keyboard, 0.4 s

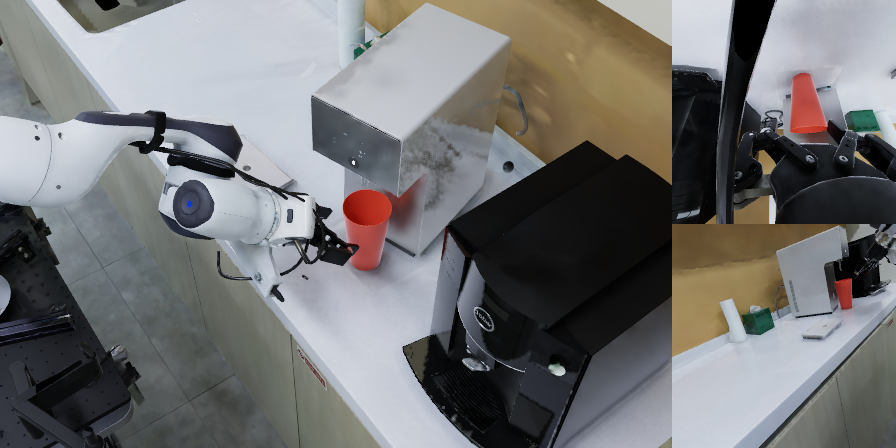R 10 1043 868, 63 66 41, -51 -4 86, 84. Camera 1193, 0 76 65, 100 0 0

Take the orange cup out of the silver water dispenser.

> a6 f32 w10 j1
